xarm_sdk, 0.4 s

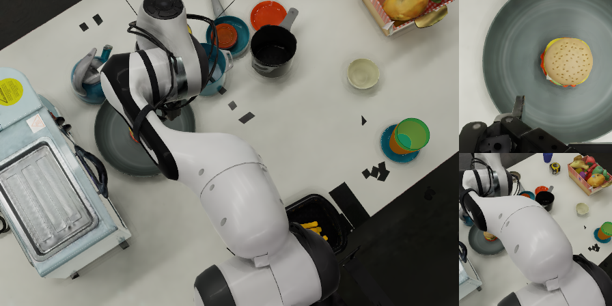R 727 -153 152, -3 25 -97, 100 10 -1, 88. Camera 315 -61 1281, 19 -14 -97, -60 -80 0
arm.set_servo_cartesian([727.0, -152.5, 152.3, -179.4, -14.6, 95.4])
arm.set_gripper_position(850)

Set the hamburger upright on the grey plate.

arm.set_servo_cartesian([734.2, -155.5, 155.6, -180.1, -15.2, 96.0])
